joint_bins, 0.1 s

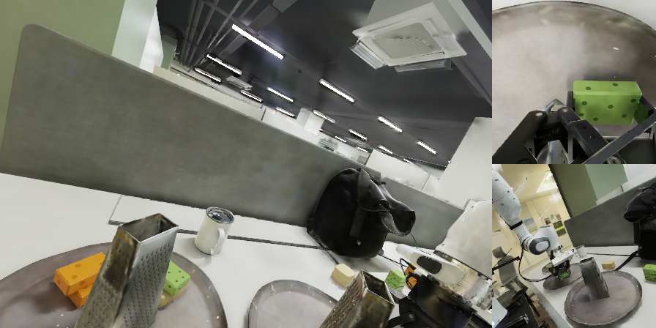R joints -49 27 41 -150 -15 168 -83, 419 29 55, 0 23 -97, -100 6 1, 61. Camera 312 513 346, 88 -45 -16, -37 -86 36

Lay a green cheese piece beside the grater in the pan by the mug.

129 130 127 126 127 132 128 57
